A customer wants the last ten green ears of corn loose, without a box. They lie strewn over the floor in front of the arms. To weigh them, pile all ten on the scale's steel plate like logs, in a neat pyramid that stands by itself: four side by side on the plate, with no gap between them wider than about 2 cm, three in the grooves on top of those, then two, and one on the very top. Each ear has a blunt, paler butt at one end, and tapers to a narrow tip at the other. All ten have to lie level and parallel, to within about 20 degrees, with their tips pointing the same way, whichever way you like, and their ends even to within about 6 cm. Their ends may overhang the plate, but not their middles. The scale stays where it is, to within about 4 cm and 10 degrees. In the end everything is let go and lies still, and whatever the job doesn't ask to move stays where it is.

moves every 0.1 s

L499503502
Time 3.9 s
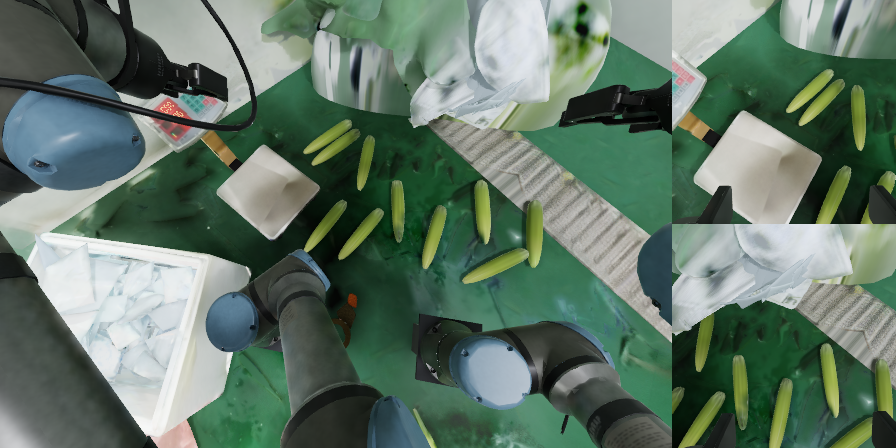C572 R586585313506588548599502484088 L435585338507587549599501484088

L497511509499501500500
L494524520497503500500
L493539530495504500500
L494555538494505500500
L498569542493506500500
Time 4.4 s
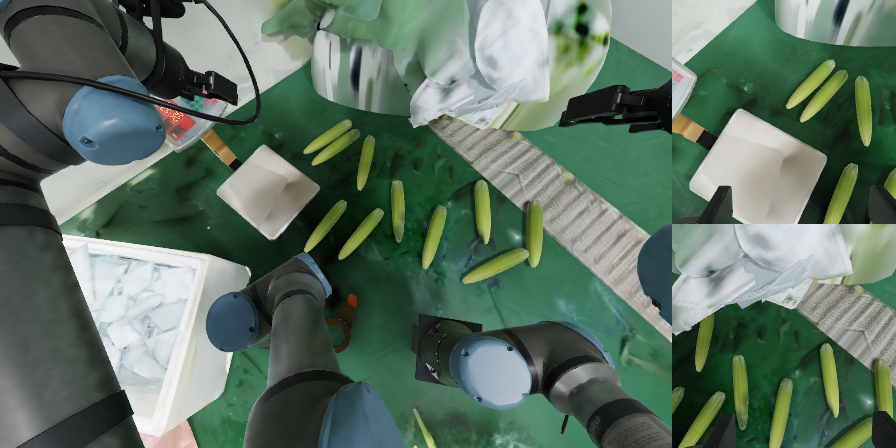C572 R586585313506588548599502484088 L432601350509589544598500479088

L504583544491508501500
L512596541490509501500
L521607535490510502500
L529616525490510502500
L537620513489510503500
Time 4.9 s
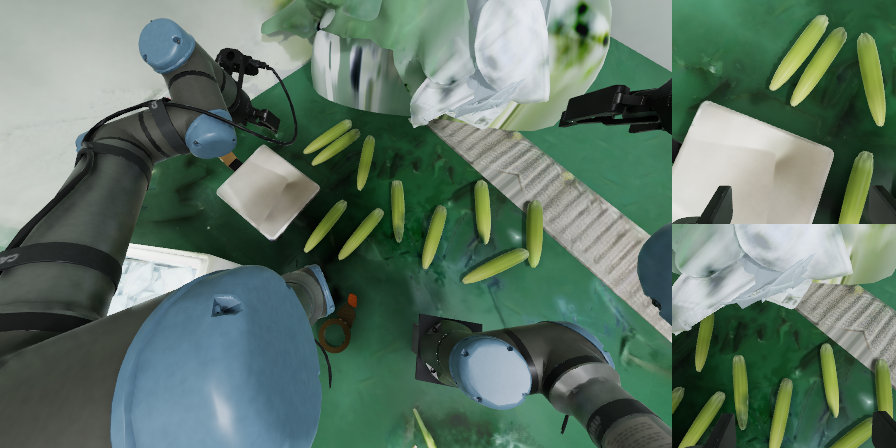C572 R586585313506588548599502484088 L440647366512595528594498465088

L543622500489510504500
L547619486490511505500
L547614472490511505500
L544605461491511505500
L540595453491510505500
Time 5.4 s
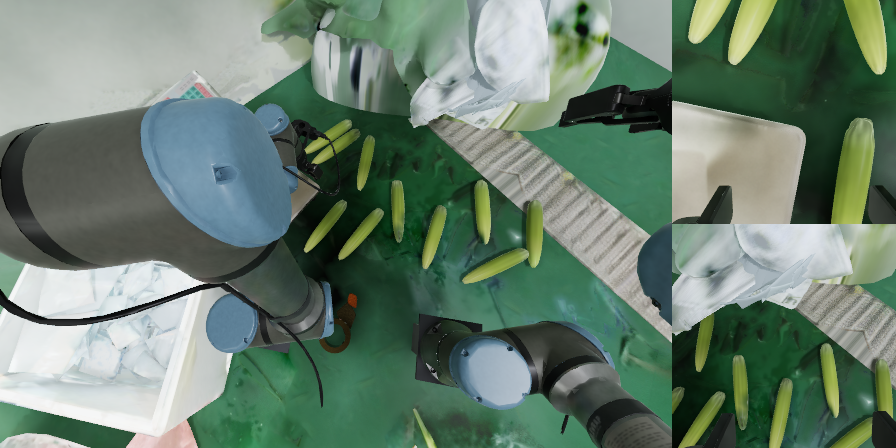C572 R586585313506588548599502484088 L460698356508599511587499450088

L535582448492510505500
L529569447493509505500
L522555450495508505500
L516543457496506504500
L511530467497504503500
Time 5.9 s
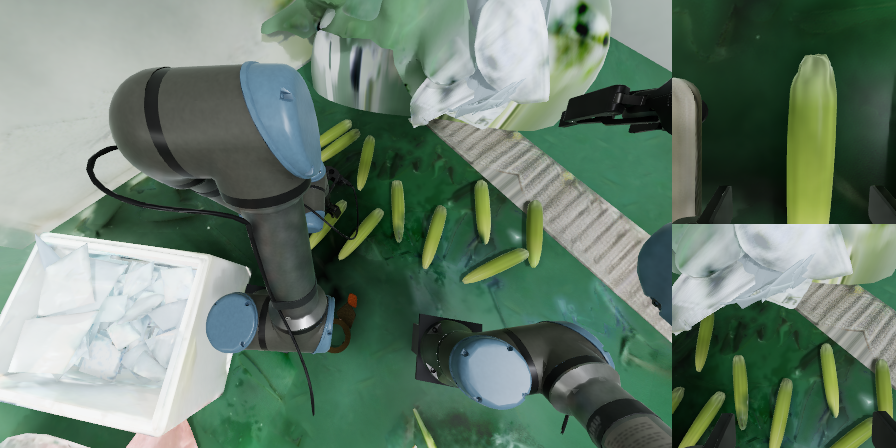C572 R586585313506588548599502484088 L471726334501600501580500440088

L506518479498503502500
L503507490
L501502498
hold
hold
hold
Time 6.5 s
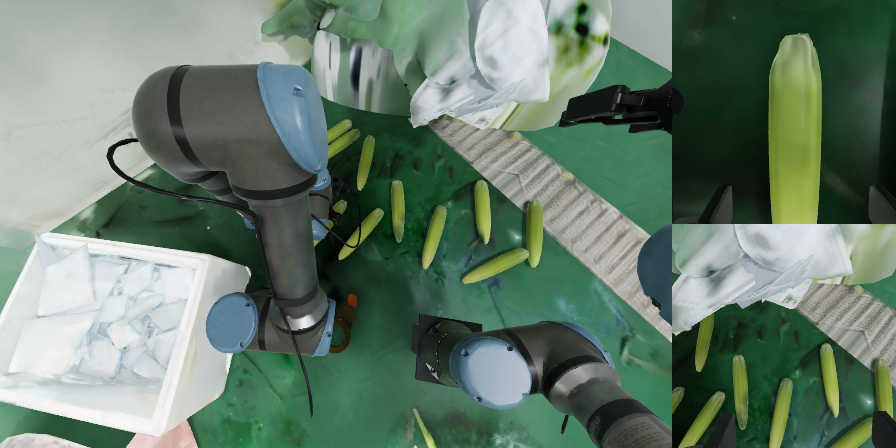C572 R586585313506588548599502484088 L472729330500600500579500438088

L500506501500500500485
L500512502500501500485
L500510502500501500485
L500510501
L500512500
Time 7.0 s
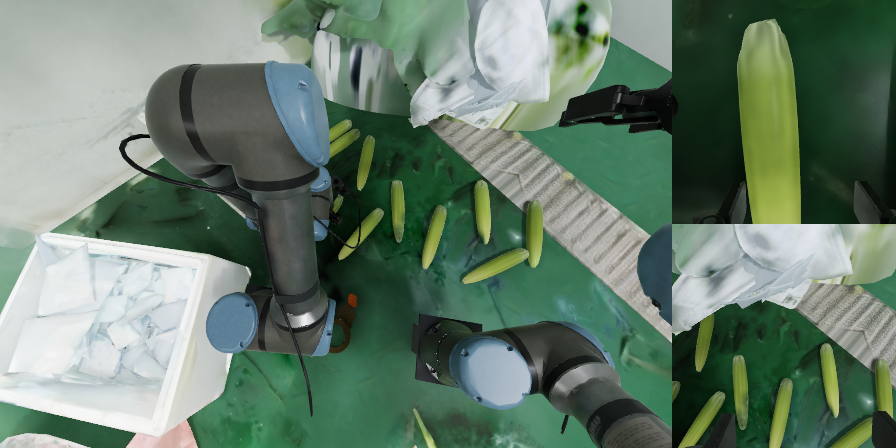C572 R586585313506588548599502484088 L472733330500600500578500438072

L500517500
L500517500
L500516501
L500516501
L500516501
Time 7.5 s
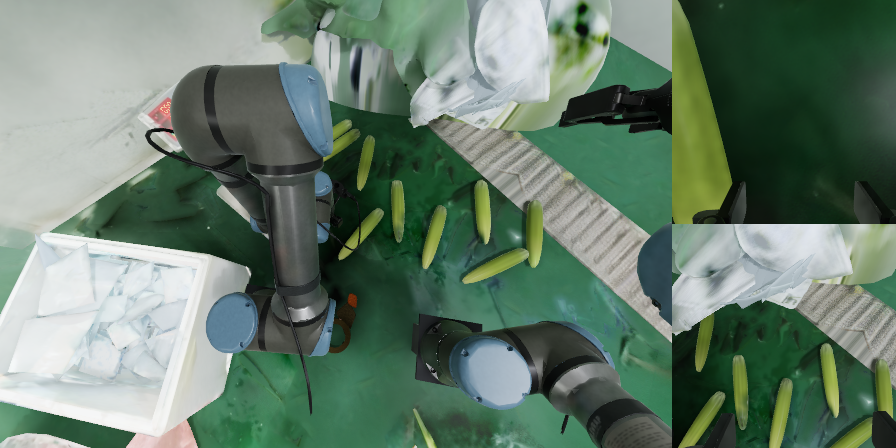C572 R586585313506588548599502484088 L472740330500600500578500438072

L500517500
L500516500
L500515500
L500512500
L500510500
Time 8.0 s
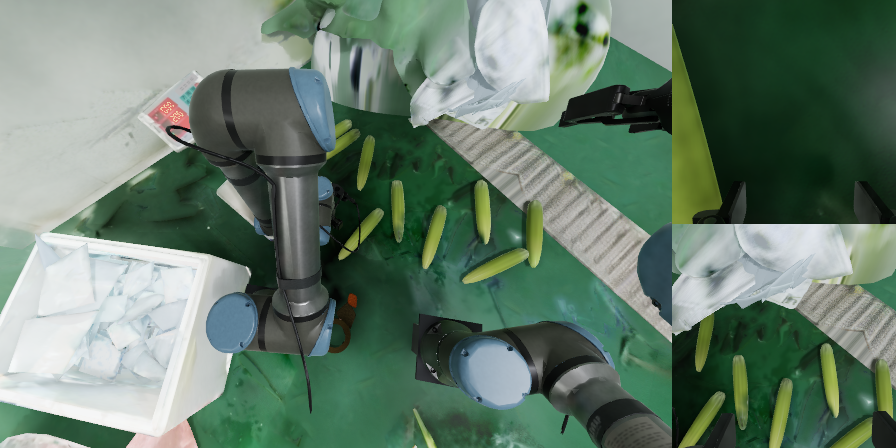C572 R586585313506588548599502484088 L472747330500600500578500438072

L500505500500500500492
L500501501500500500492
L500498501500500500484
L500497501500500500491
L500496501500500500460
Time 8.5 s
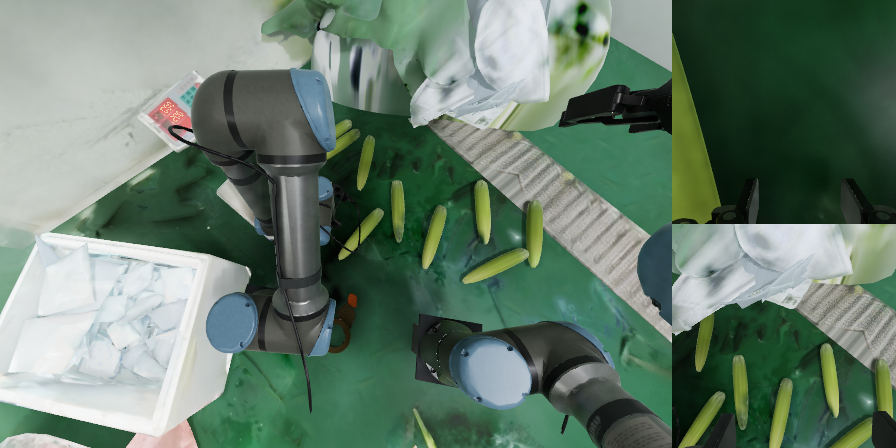C572 R586585313506588548599502484088 L472747330500600500578500438057

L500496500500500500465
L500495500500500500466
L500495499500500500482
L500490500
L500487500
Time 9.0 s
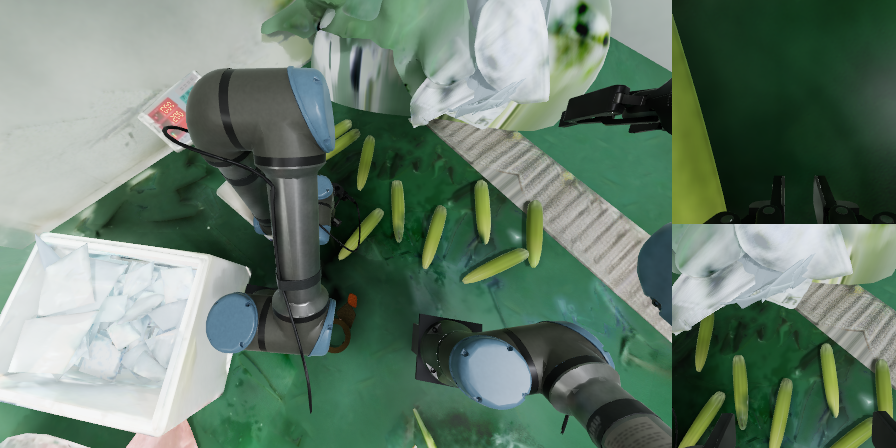C572 R586585313506588548599502484088 L472745330500600500578500438022

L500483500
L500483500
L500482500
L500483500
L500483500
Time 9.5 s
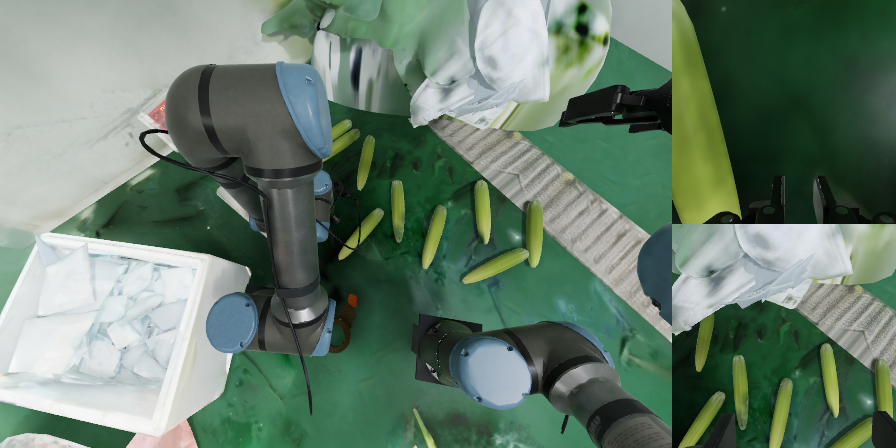C572 R586585313506588548599502484088 L472737330500600500578500438022

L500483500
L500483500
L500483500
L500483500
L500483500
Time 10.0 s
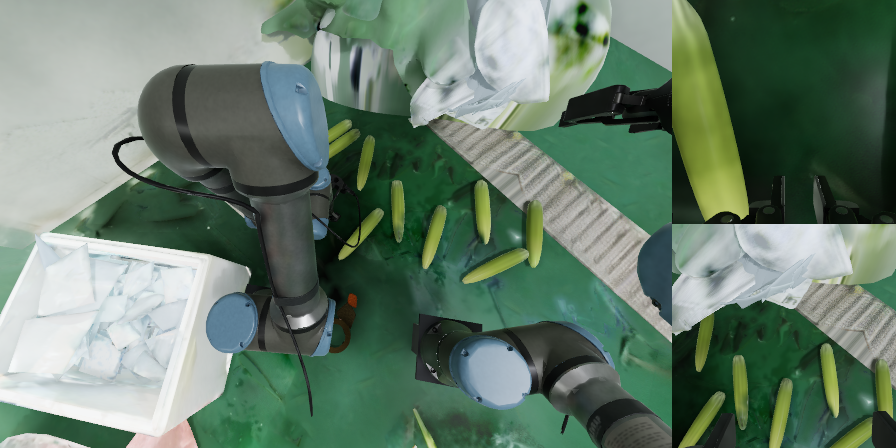C572 R586585313506588548599502484088 L472730330500600500578500438022

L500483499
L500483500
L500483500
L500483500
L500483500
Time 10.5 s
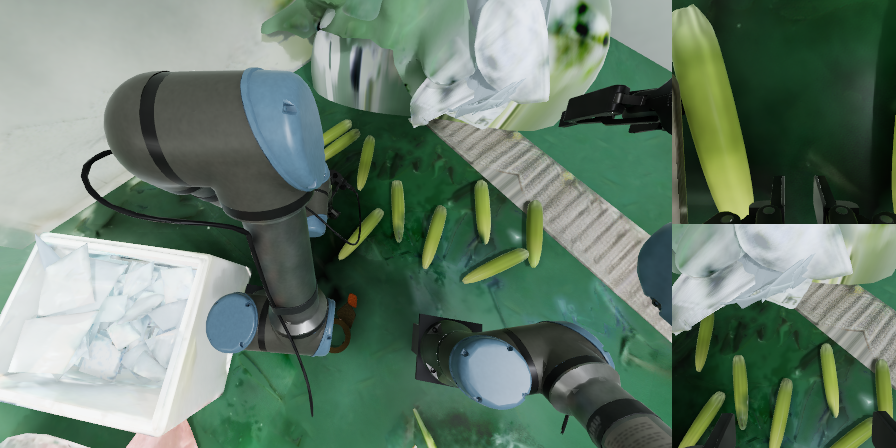C572 R586585313506588548599502484088 L472722330500600500578500438022

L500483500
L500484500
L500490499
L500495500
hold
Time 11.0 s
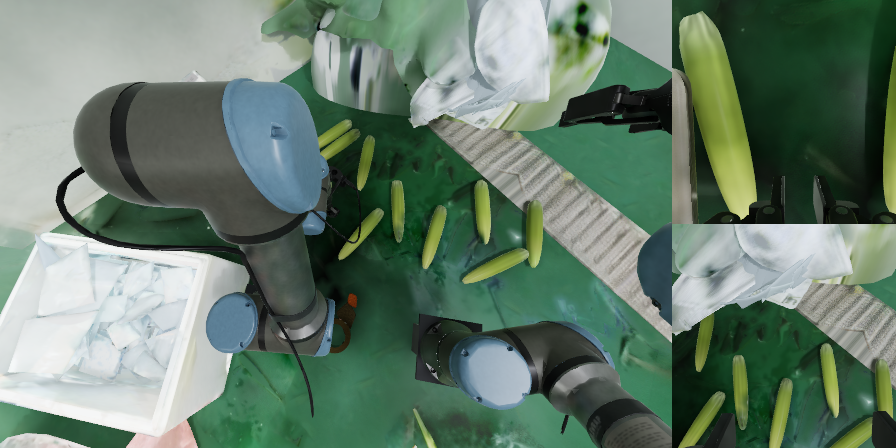C572 R586585313506588548599502484088 L472717330500600500578500438022

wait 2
L500500503
L499503510498499501500
L499507519495498502500
L498510529492496503500
L499511536491495504500
L498511542490494506500
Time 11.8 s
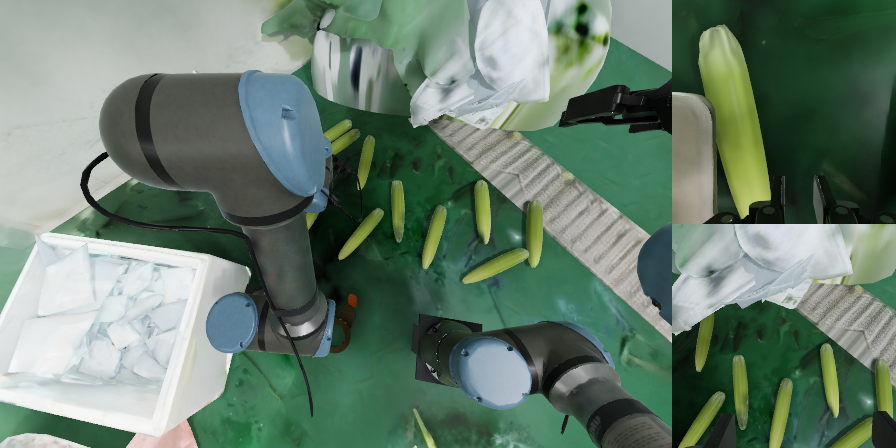C572 R586585313506588548599502484088 L472721342496599490581498442022

L499511544488494507500
L498509545488494507500
L499507543488494507500
L499504540489495508500
L500502536489495508500
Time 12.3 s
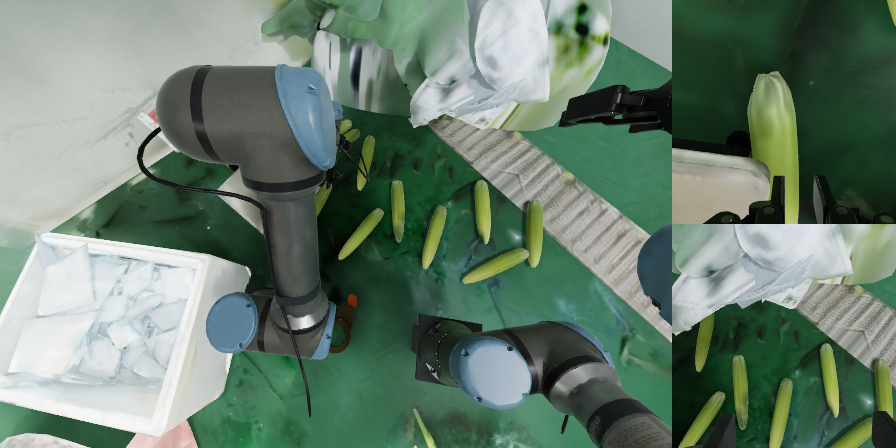C572 R586585313506588548599502484088 L472723361486595472587498450022

L500500532490496507500
L500500526492497506500
L500499518494498505500
L500500510496499503500
L500500504
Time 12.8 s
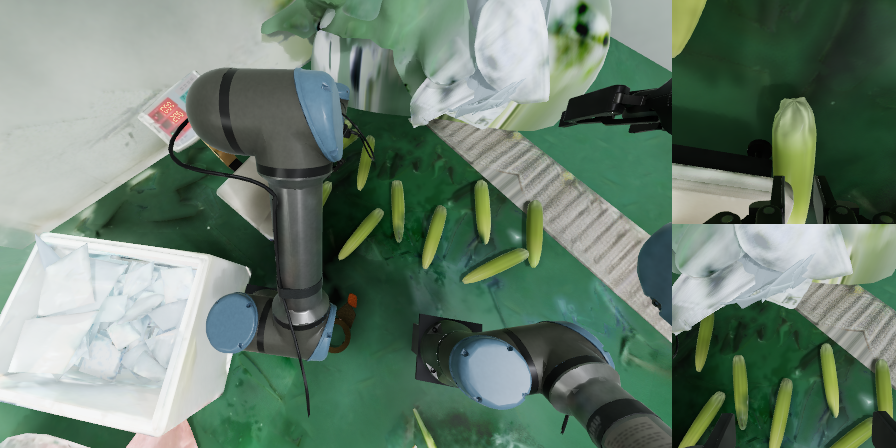C572 R586585313506588548599502484088 L472723371480590462589500454022

hold
hold
hold
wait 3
L499506499500500500540
L499512498500500500540
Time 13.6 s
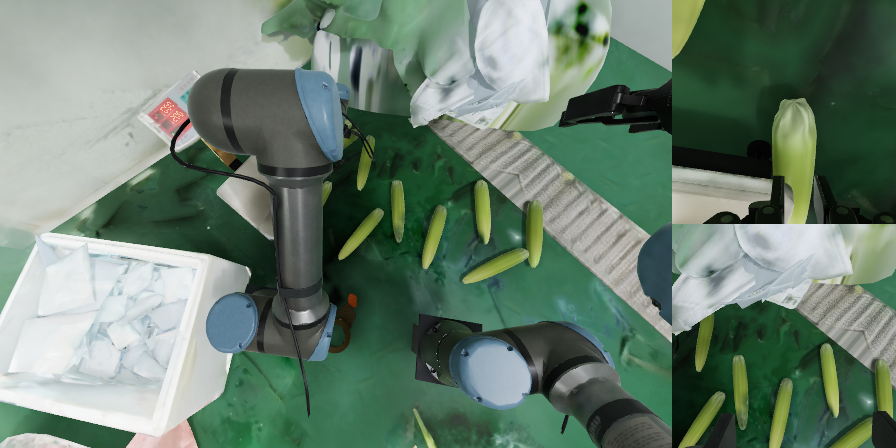C572 R586585313506588548599502484088 L472724371480590461588500453029

L499517498500500500540
L499517497500500500531
L498516497500500500518
L498516497500500500506
L498517497
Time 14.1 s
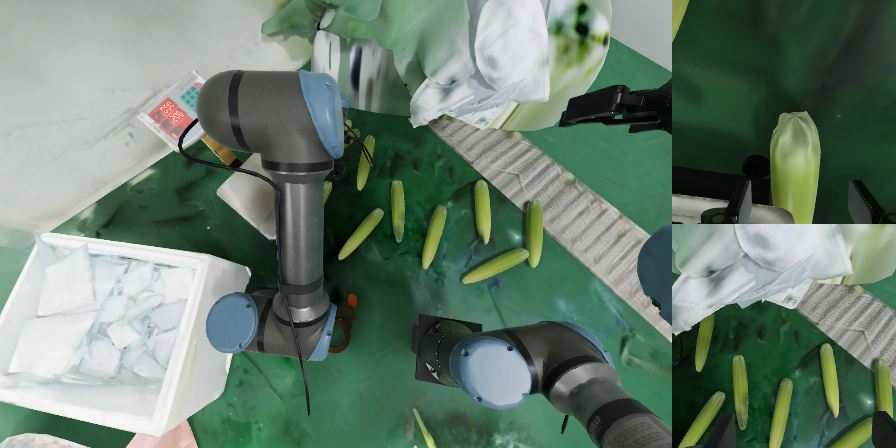C572 R586585313506588548599502484088 L471731370480590461588500453066

L499517497
L498517497
L498516497
L498517497
L499516497
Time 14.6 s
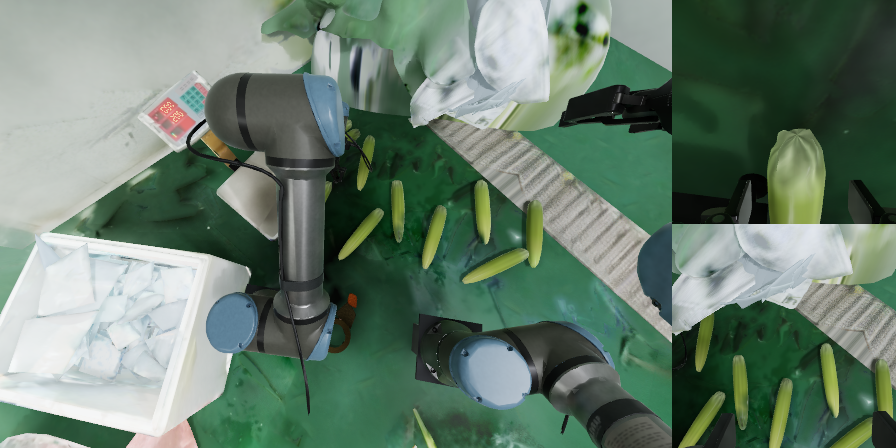C572 R586585313506588548599502484088 L471739369480590461588500453066

L499517497
L498516497
L498517497
L498515498
L499512499
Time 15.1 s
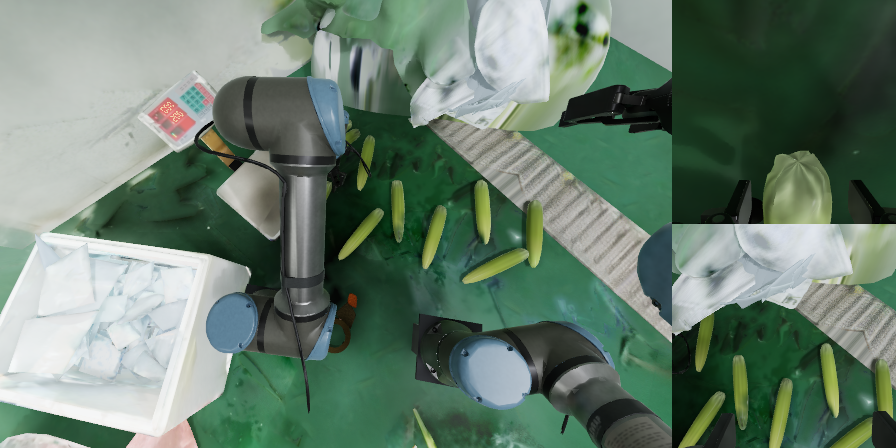C572 R586585313506588548599502484088 L470746367480590461588500453066

L499508500
L500504500501500500491
L500501500501500500491
L500498500500500500460
L500496501500500500464
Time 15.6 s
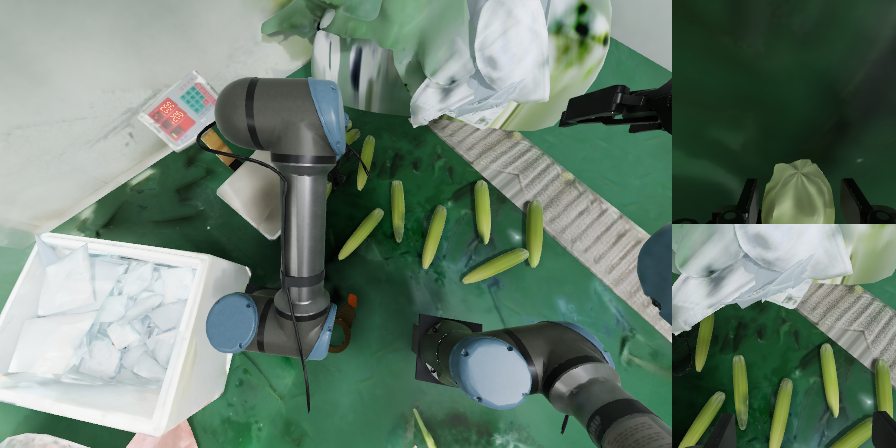C572 R586585313506588548599502484088 L470748367480590461588500453049

L500495501500500500466
L500495501501500500481
L502496499500500500484
L504496497500500500484
L509497494500500500484
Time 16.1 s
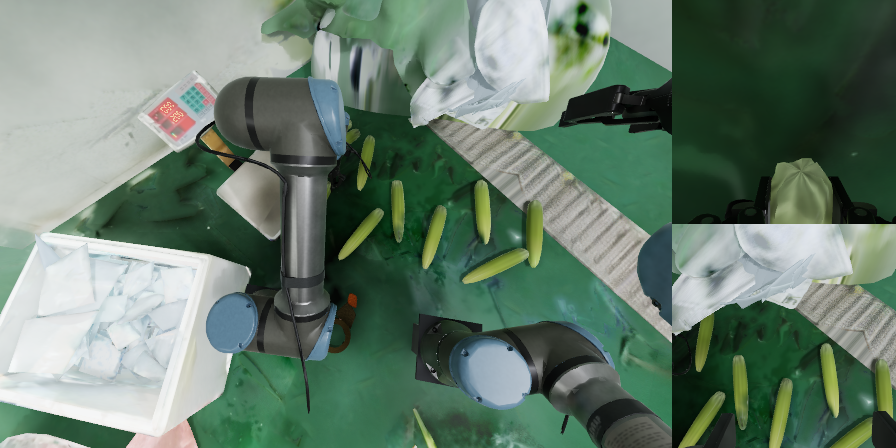C572 R586585313506588548599502484088 L471746366480590461588499453039

L512498491
L514499490
L513499490
L513498491
L513498490
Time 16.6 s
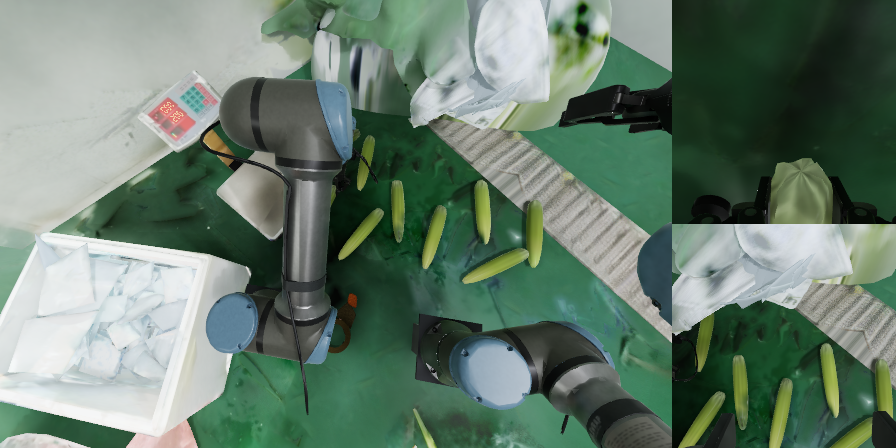C572 R586585313506588548599502484088 L476746362480590461588500453039

L512498491
L512499491
L512499491
L514498490
L513498490
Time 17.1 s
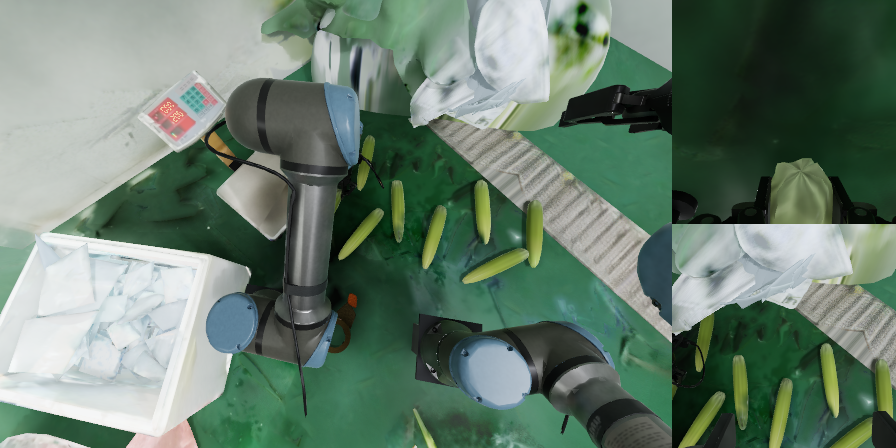C572 R586585313506588548599502484088 L482746357480590461588500453039

L514498490
L513499490
L513499490
L508499494
L505498497500500500514
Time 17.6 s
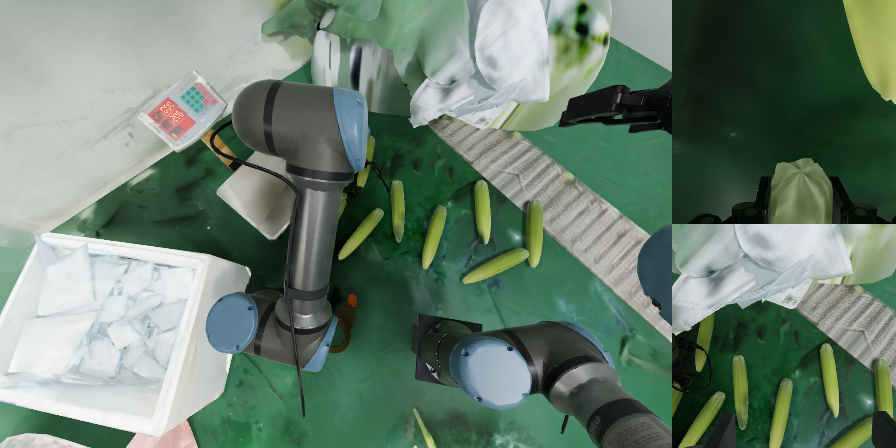C572 R586585313506588548599502484088 L487746353480590461588500453039

L503498499501500500512
L503497499501500500534
L502497500501500500527
L499492498501500499521
L498488496503500499509
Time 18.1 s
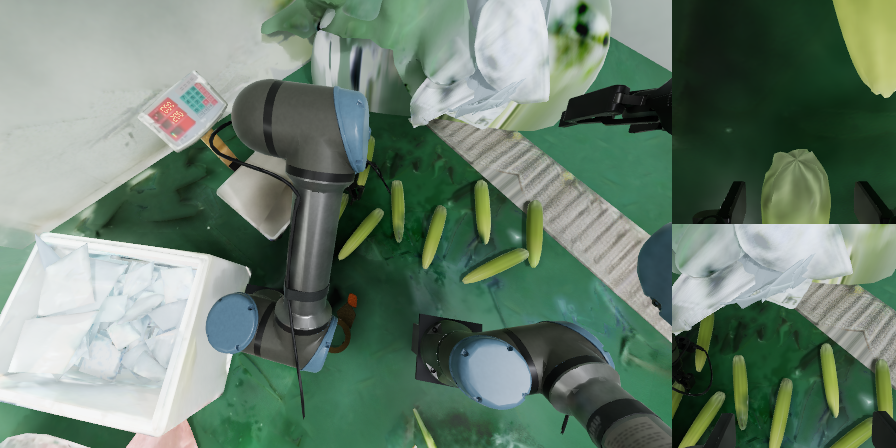C572 R586585313506588548599502484088 L487745352480590462588500453072

L497486494505500498500
L496487494505499498500
L495488492506499497500
L495489492506500496500
L495491490507500496500
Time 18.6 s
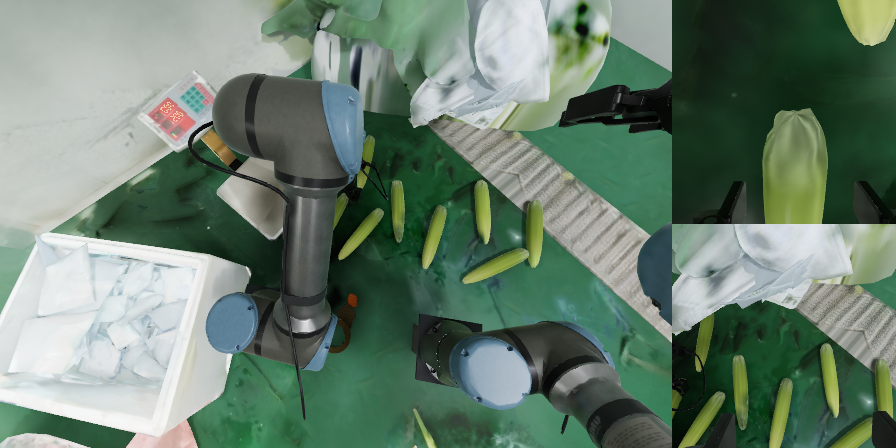C572 R586585313506588548599502484088 L485740348484594470588500453072

L494491490507500496500
L494492489508500496500
L494493490508500496500
L496496493505500498500
L496497494505500498500
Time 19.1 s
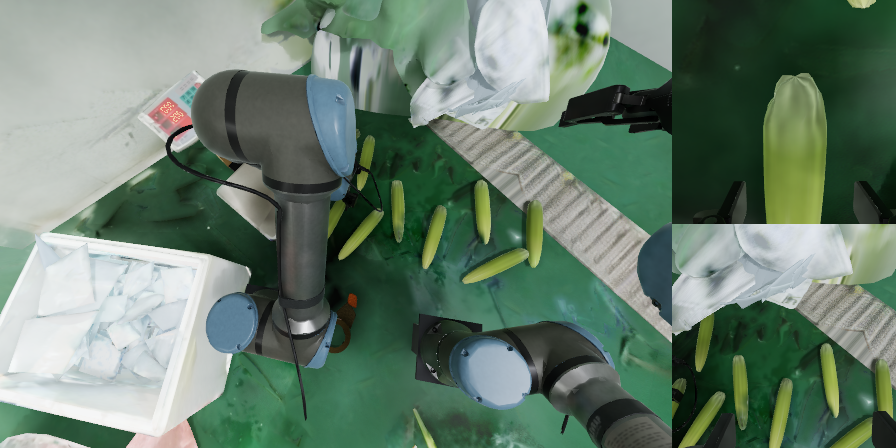C572 R586585313506588548599502484088 L483737344489597479588500453072

L496497494505500498500
L496497492506500497500
L497497494505500497500
L497498494505500497500
L496498494505500498500
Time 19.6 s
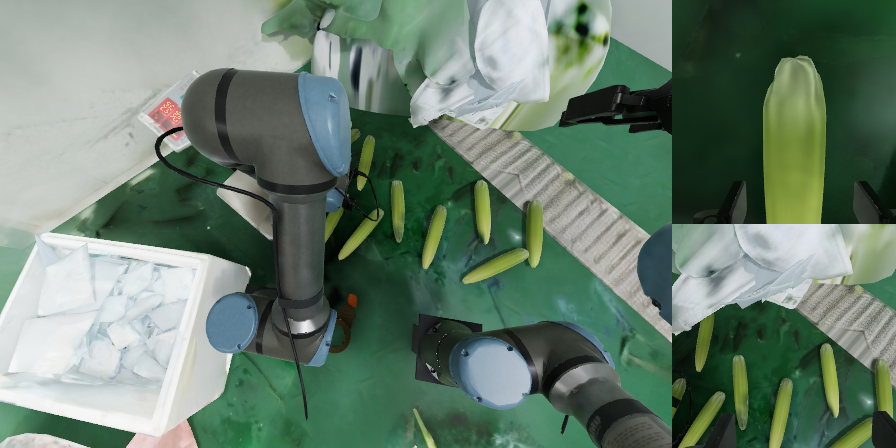C572 R586585313506588548599502484088 L481737341493599487588500453072

L497498495504500498500
L497498496503500498500
L498498496503499498500
L497498496503499499500
L498498496503500499500
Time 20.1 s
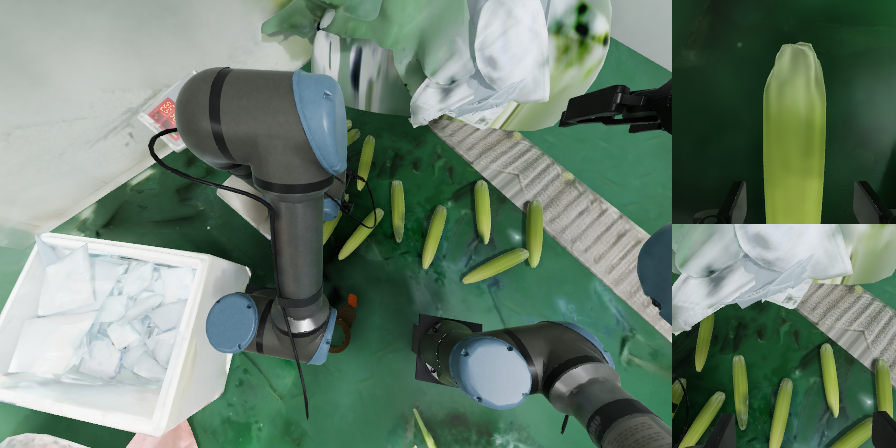C572 R586585313506588548599502484088 L480736338496600492589500454072

L498499497503500499500
L498499497503500499500
L498499498
L498499498502500499500
L499499498
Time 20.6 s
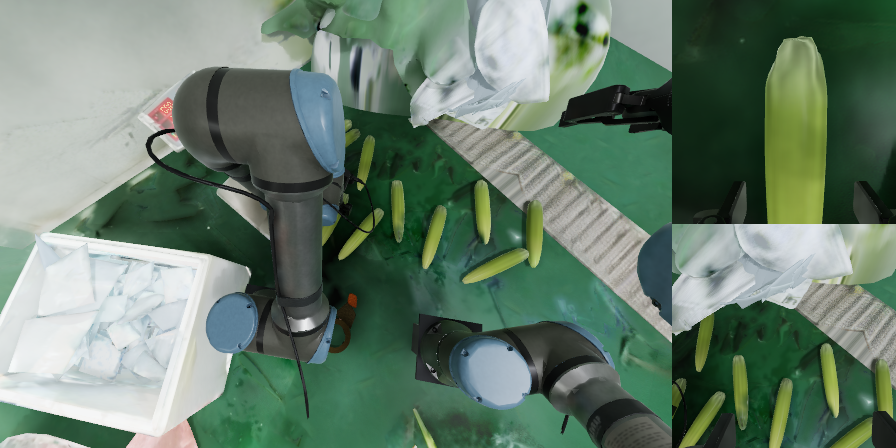C572 R586585313506588548599502484088 L479736337497600495588500453072

L499499498
L499500498501500499500
L499500498502500499500
L499500498
L499500497502500499500
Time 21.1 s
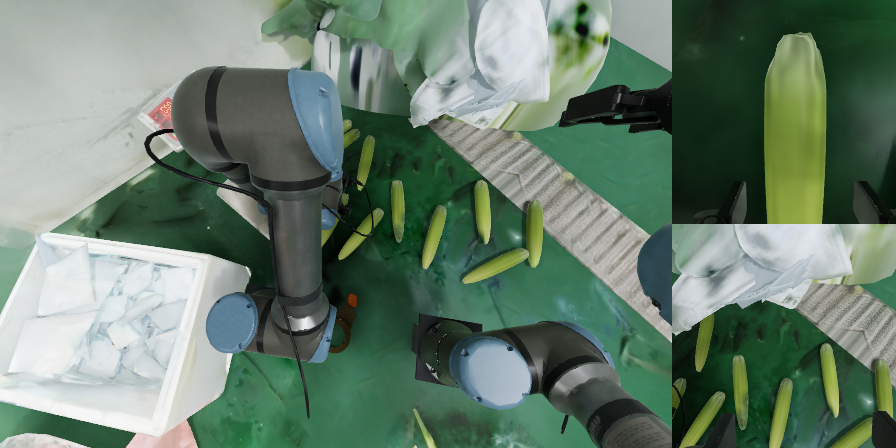C572 R586585313506588548599502484088 L479736336498600497588500453072

L498500497
L498500497502500499500
L499499498
L499500498502500499500
hold
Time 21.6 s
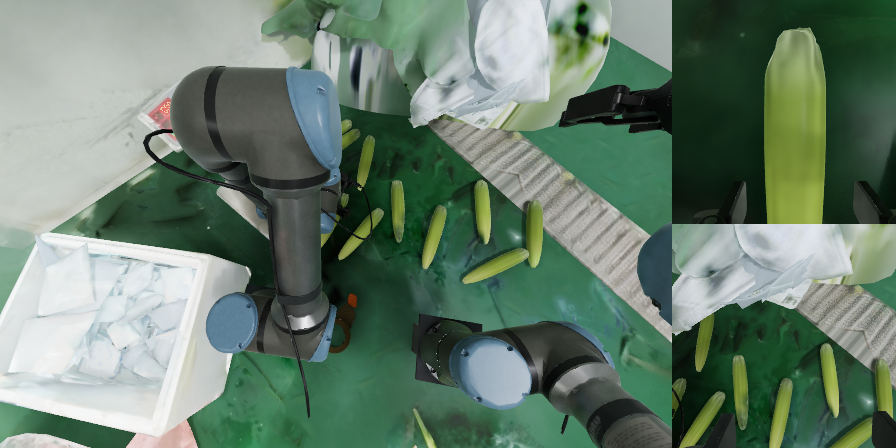C572 R586585313506588548599502484088 L478736335500600500588500453072

hold
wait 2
L499505500
L499511501500501500500
L499510501
L500511501
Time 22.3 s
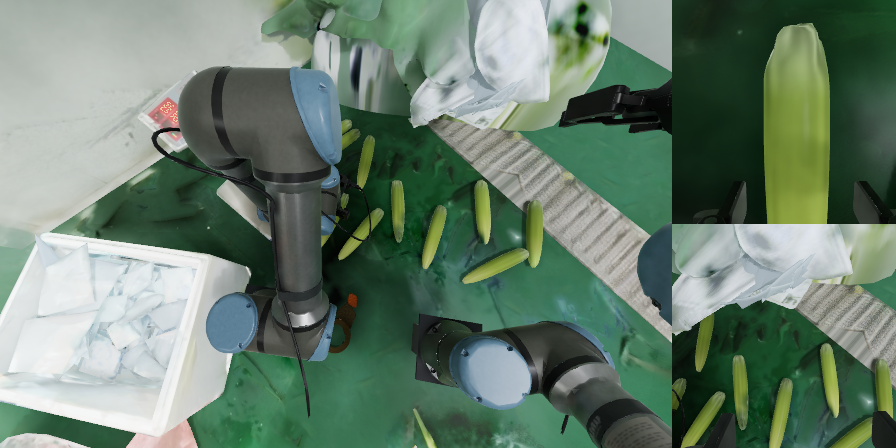C572 R586585313506588548599502484088 L478739335500600500588500452072

L500512501
L500517501
L500517501
L500517500
L500511500
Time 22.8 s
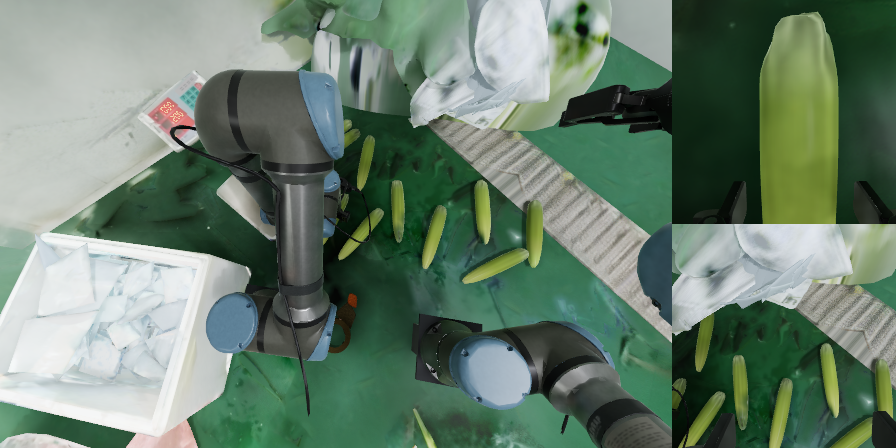C572 R586585313506588548599502484088 L478746335500600500588500452072

L500507501
L500506501
L500505501500500500492
L500501500500500500492
L500498501500500500485
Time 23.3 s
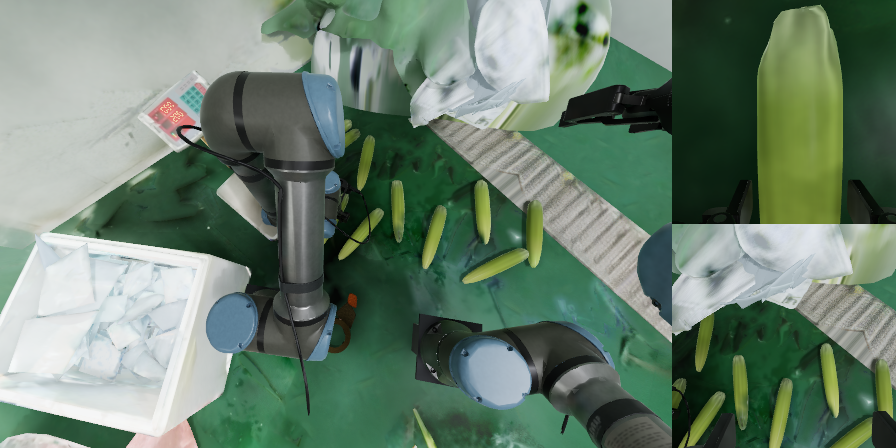C572 R586585313506588548599502484088 L478748335500600500588500452064

L500497501500500500492
L500496500500500500460
L500495501501500500465
L500495500501500500466
L500495501500500500478
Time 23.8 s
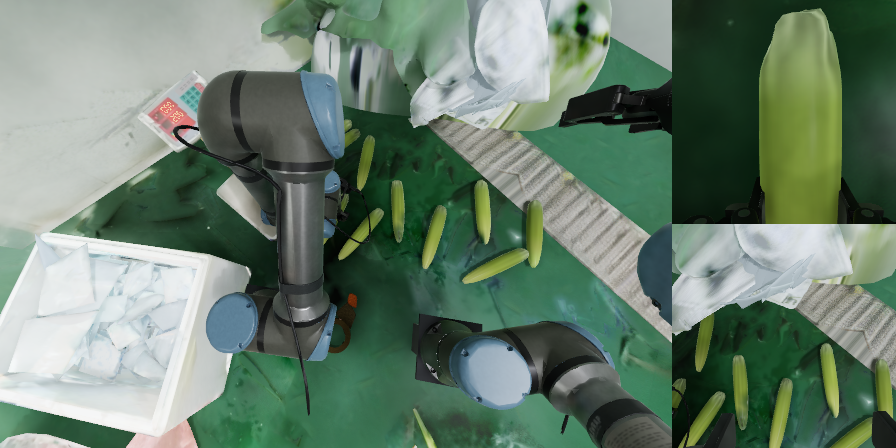C572 R586585313506588548599502484088 L478747335500600500588500452045

L500490501500500500478
L500486501500500500478
L500482501
L500482501
L500482501
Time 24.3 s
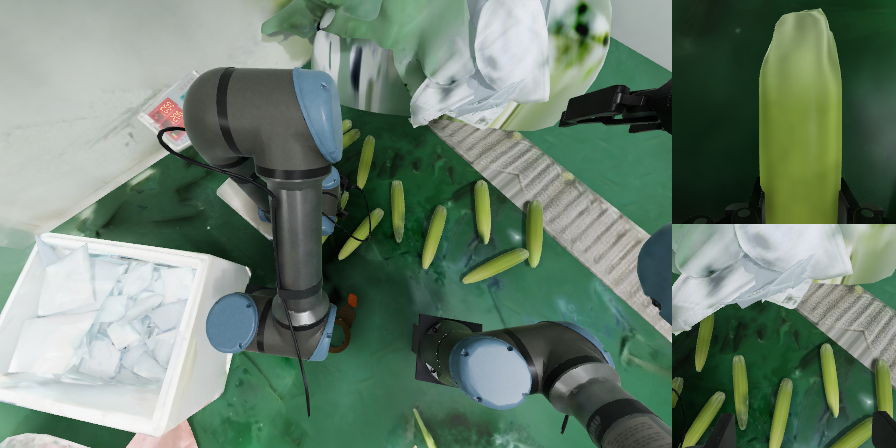C572 R586585313506588548599502484088 L478740335500600500588500452045

L500483501
L500483500
L500483500
L500483500
L500483501
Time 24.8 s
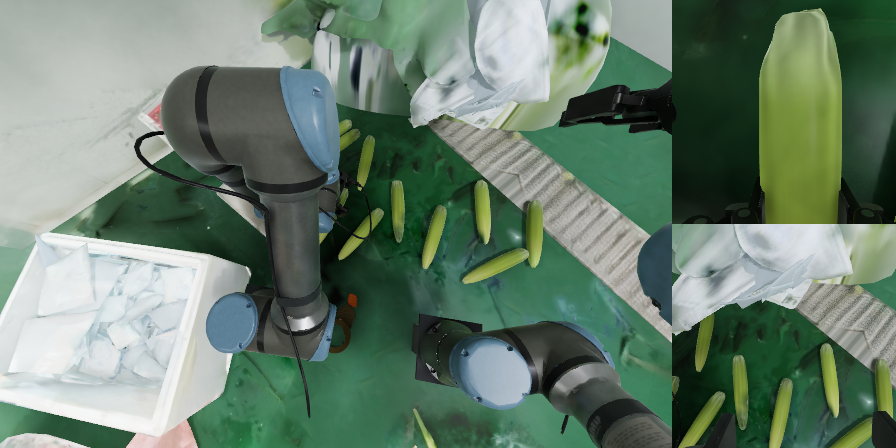C572 R586585313506588548599502484088 L478733335500600500588500452045

L500483501
L500482501
L500482500
L500482500
L500483500
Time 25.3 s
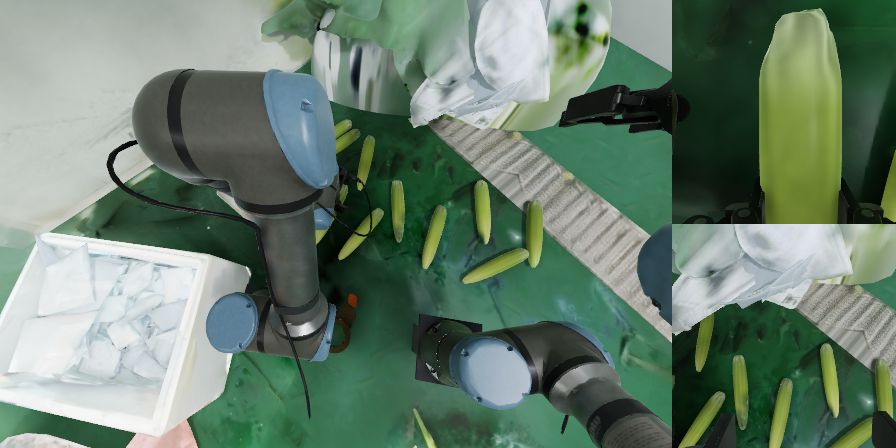C572 R586585313506588548599502484088 L478725335500600500588500452045

L500483501
L500483500
L500483500
L500483500
L500489501
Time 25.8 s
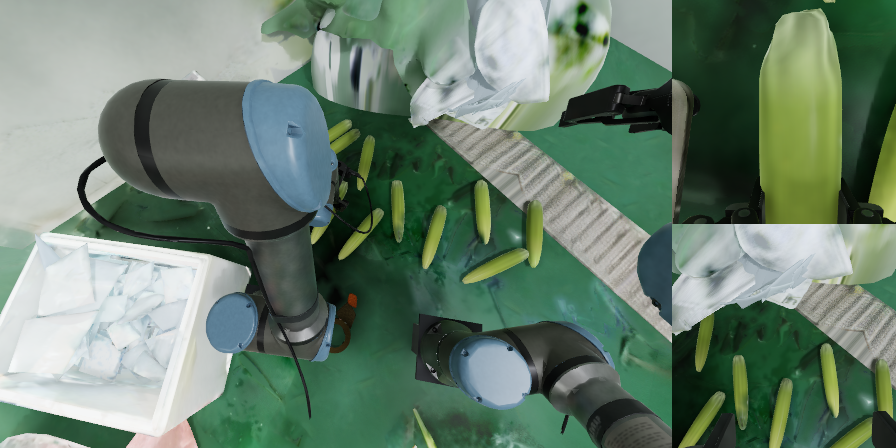C572 R586585313506588548599502484088 L478718335500600500588500452045

L500495501
hold
hold
L494500504500497500490
L478500512500488500490
L454499522500476500490
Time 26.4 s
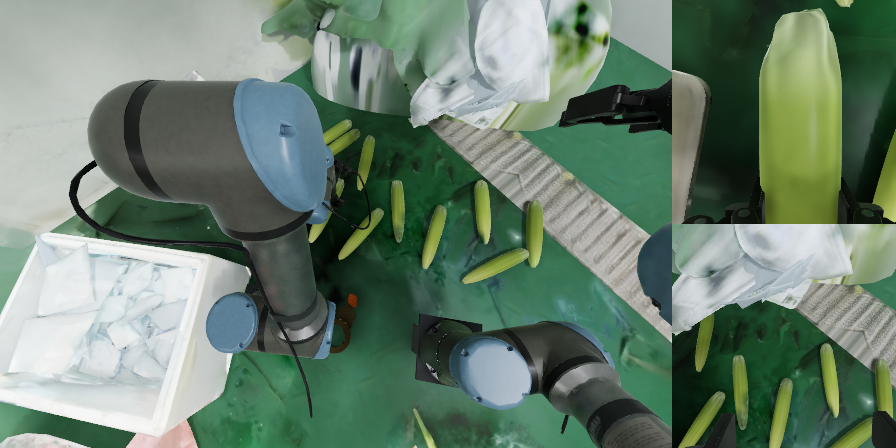C572 R586585313506588548599502484088 L473717338500600500592500460045

L429499528501464500490
L409499529501456500490
L394499525501451500490
L387499516500448500490
L386499504500448500490
